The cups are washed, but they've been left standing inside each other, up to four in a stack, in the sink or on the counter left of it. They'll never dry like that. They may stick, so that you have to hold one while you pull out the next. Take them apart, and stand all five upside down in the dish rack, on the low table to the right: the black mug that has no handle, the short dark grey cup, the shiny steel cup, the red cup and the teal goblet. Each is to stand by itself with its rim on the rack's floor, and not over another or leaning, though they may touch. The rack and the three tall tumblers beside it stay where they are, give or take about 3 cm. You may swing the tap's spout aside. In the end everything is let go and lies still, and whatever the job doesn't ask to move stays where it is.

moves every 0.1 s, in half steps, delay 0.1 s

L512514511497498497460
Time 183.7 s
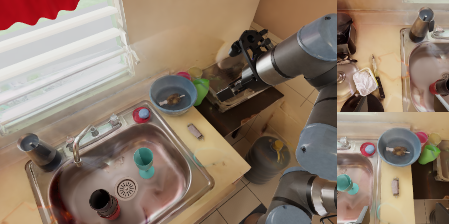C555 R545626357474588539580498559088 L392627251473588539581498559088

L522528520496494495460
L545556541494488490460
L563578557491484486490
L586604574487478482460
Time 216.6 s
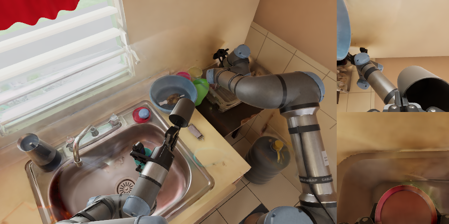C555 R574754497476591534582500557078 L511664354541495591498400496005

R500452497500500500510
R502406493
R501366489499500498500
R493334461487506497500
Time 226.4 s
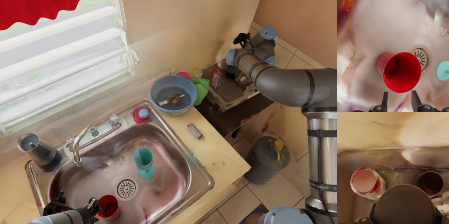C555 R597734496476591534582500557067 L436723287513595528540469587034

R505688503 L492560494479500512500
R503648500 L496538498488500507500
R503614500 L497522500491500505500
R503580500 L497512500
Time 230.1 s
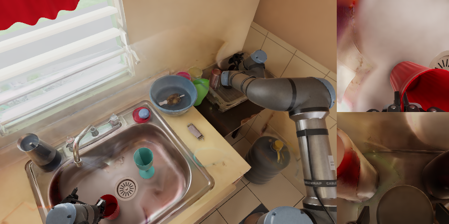C555 R598759496476591534582500558088 L435741290509598518541480589006

R498320486494502500500 L523384512510500497494
R492292472490504501500 L541362523518500493494
R474290438473510499500 L570362540530500486494
R456296407459518498500 L596366555540500482494
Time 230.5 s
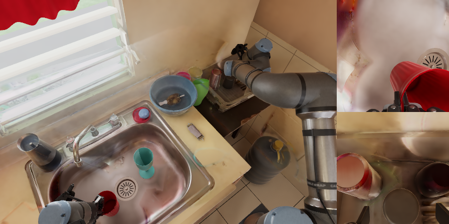C555 R598741495477592533582501557088 L437729291510597522540476588006

R437314372444524495500 L616376567547500479494
R424328347431530493500 L631386573552500475494
R414340329423532492500 L638390580556500474494
R409344323420534492500 L642394582558500472494
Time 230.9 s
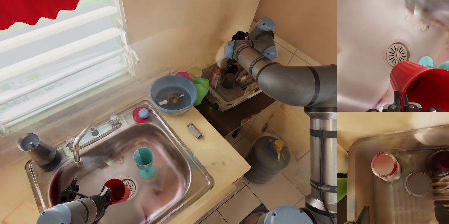C555 R590717479481598510588513546088 L452712300519589542537454581006

R405348318417534491500 L641396588558502472494
R401352317417536491500 L641398593558502472494
R394356315417536491500 L638400599559502471494
R390358316417536491500 L636402603559502471494
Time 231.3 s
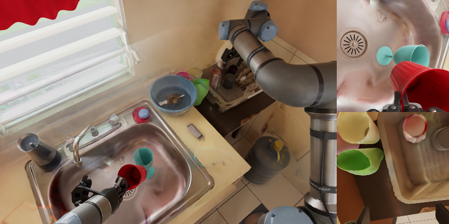C555 R580702460483597482593522529088 L466701310526576560531435569006

R384362315416536490500 L631404607559502471494
R380366316416536490500 L629404611559502471494
R375370317414536491500 L626404613559502471494
R371376318414536491500 L623406616559502471494
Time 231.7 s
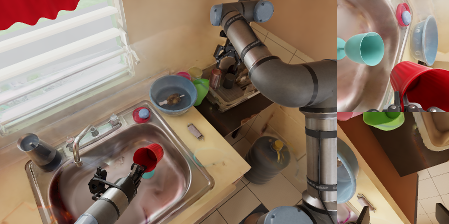C555 R564684435481584449597524503088 L483687325535552578522415547006

R367382319414536491500 L623408619559502471494
R364386322414536491500 L622410620559500471494
R359388323414536491500 L616414619558500472494
R358388324417536491500 L610416619556500474494
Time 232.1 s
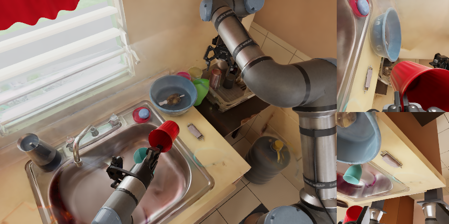C555 R548670413474562426596518481088 L498676340540527588511404525006

R365396336423532492500 L597426606550500476494
R374406350428530492500 L585434596544502478494
R400424380442524494500 L566450573536502483494
R422440407454520495500 L552462556527500488494
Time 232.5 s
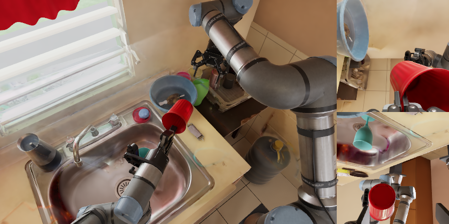C555 R532658393464536414593506464088 L509667353541505591502400504006

R449460439471514496500 L532478535516500491494
R469476463482508497500 L520488520509500495494
R483486480492504499500 L509496511
R492492491 L505500506
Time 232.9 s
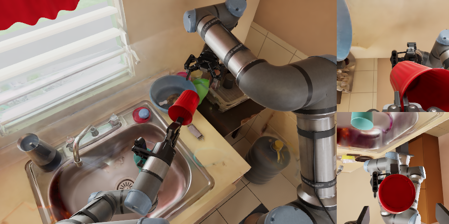C555 R527654386460526412591500459088 L513664357541497591499400498006

R496494495 L503502503
R497496497
R499496498
hold
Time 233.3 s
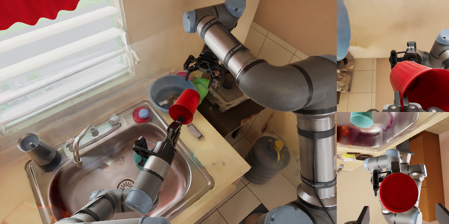C555 R526654386460526412591500459088 L513664358542497591498400497006

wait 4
R490506485
R483512470497500500500
R472518448
R465524430
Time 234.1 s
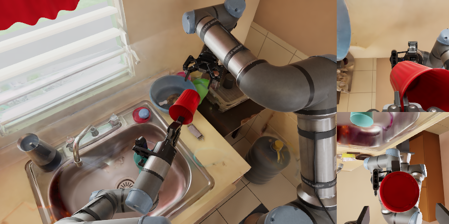C555 R525654384460525412591500459088 L513664358542497591498400497006

R464524423
R463526422
R468522428
R471520438
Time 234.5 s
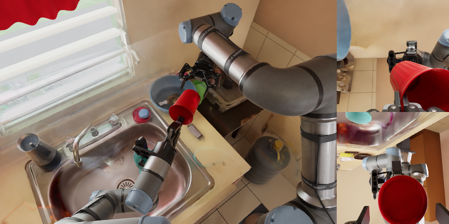C555 R520657375460525412591500459088 L513664358542497591498400497006

R481514456
R487510472
R493506485
R496504493
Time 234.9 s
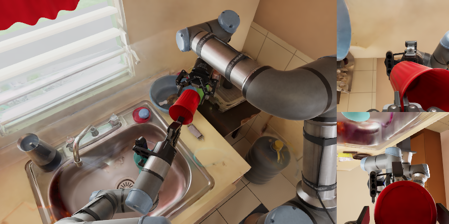C555 R518658370460525412591500459088 L513664358542497591498400497006

hold
hold
hold
hold
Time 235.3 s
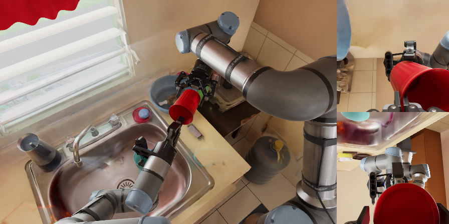C555 R518659369460525412591499459088 L513664358542497591498400497006

hold
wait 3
R501500502500500500460
R500500500500500500460
R499500498500500500460
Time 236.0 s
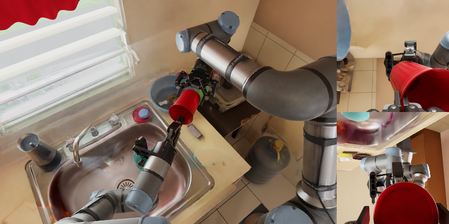C555 R518658369460525412591499459088 L513664358542497591498400497006

hold
R499500498500500500460
R499500498500500500460
R499500498500500500460
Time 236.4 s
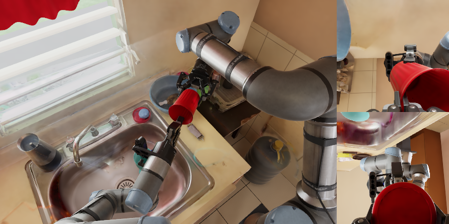C555 R518658369460525412591499459072 L513664358541497591498400497006

R499500498500500500460
L502500499500500500528
L502500499500500500528
L500500497500500500528
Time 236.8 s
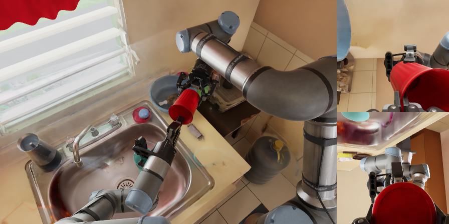C555 R518659369460525412591499459072 L513664358541497591498400497006

L500500497500500500528
R517504517507496502490 L494500487500500500522
R534510534515494503490 L491502476500500500507
R569520570529488504490 L481502459
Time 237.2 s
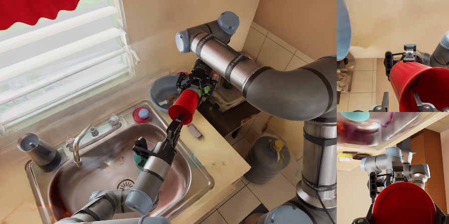C555 R518659369460525412591500459072 L513664357541497591499400497034

R598530601544482505490 L471504443
R628538630556476505490 L455510428494502505500
R648544652565474506490 L441518417488504510500
R660548666570472506490 L426532421475508521500
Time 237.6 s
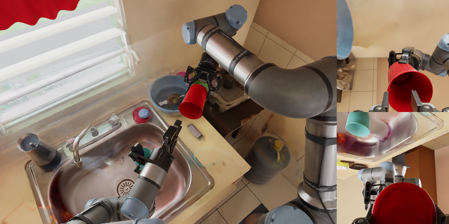C555 R531662382467541415594509467072 L509665350542498591500400498034

R666552676573470506490 L415546430463510528500
R667554681575470505490 L412556448455512533500
R668556685576468507490 L411562462450514537500
R667558686576468507490 L413564474448514538500
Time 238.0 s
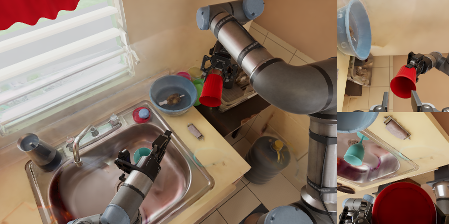C555 R550669403475565428597520484072 L499670342544518588512402514034

R664560689576468507490 L414564478447516539500
R661564692578468505490 L415566483447516539500
R659566693578468505490 L415566483445516541500
R655568694578468505490 L416566484445516541500
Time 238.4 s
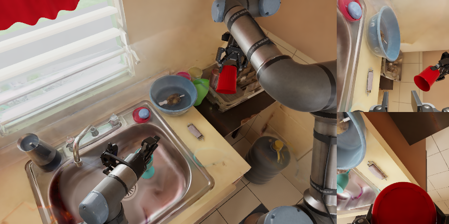C555 R567675422480582446597525502072 L489677341545541580527409531034

R653570695576470507490 L416564484445516541500
R649572696575470505490 L419566484445516541500
R646576696575470505490 L422568485445516541500
R642580697575468505490 L429570484444516542500
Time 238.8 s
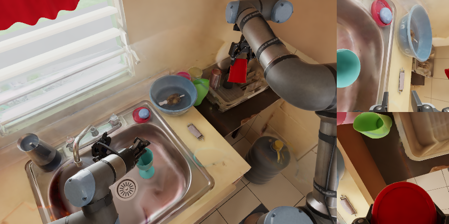C555 R585684446483595473595524522072 L480685339540565565544424548034

R639582697575468505490 L435572484444516542500
R637584698575468505490 L444576487444516542500
R636584696575468505490 L450580487444516542500
R630600689572470505490 L457586489445516541500
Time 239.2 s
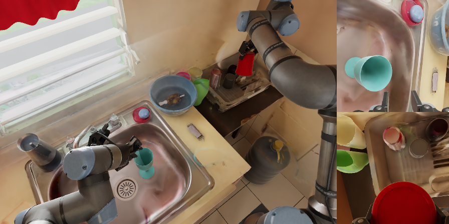C555 R603695473481598504589515543072 L471695338529586543561449561034

R623614681570472506490 L464588491445516541500
R601650645558478504490 L472586492448514538500
R578682612544482502490 L481582493451514535500
R552710571530488501490 L486574493459512532500
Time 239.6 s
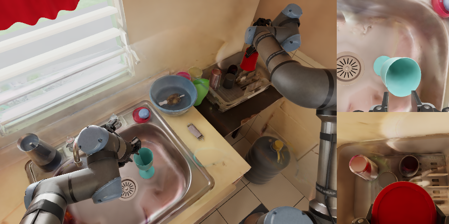C555 R615708492478594526584505554072 L467704337518596524570471565034

R532728541517494501490 L491566495463510528500
R518720519508496501490 L495552497471508522500
R509710505 L496540498477506516500
R506670500 L499526498485504510500
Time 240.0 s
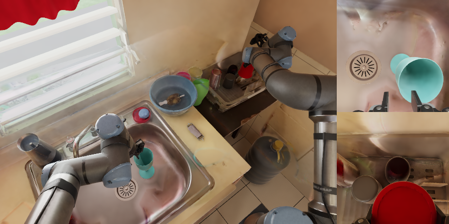C555 R620733499476591534582500558072 L466712336507599508575490565034

R504634499 L499518498492502506500
R503596497 L499510498
R504568499 L499506498
R503542500 L499504498
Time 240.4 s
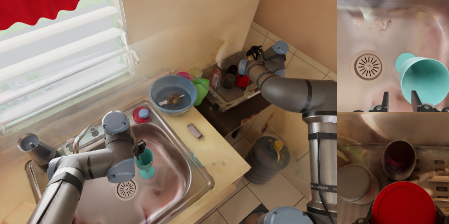C555 R620750498476591534581500558072 L466714336504600503576495565034

R503526500
R503514500
R503508500
R503504500
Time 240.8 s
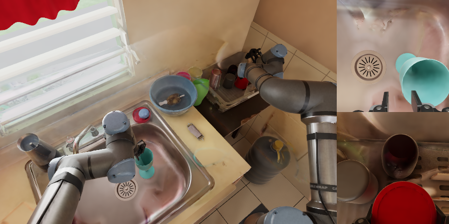C555 R620754498476591534581500558072 L465714336503600503576495565034

hold
hold
hold
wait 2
R500498500500500500516 L503518510
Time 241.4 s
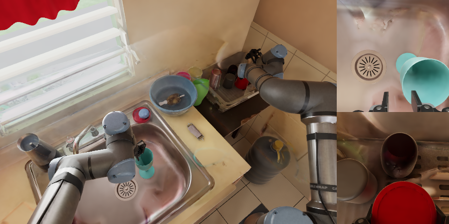C555 R621755498476591534581500558072 L465714336503600503576496565034

R500498500500500500516 L505538519
R500498500500500500516 L507556520
R500498500500500500516 L507568520
R500498500500500500516 L504568515
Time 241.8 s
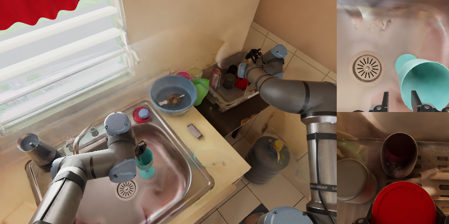C555 R621755498476591534581500558084 L466719338503600503576496565034

L503564510
L502548506
L503532503
L501518502
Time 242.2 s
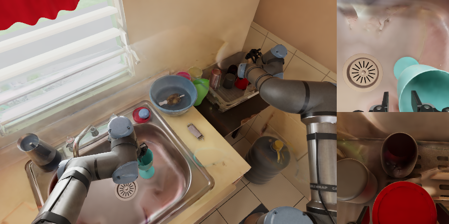C555 R621755498476591534581500558088 L466726339503600503576496565034

L500510500
L500504500
hold
hold
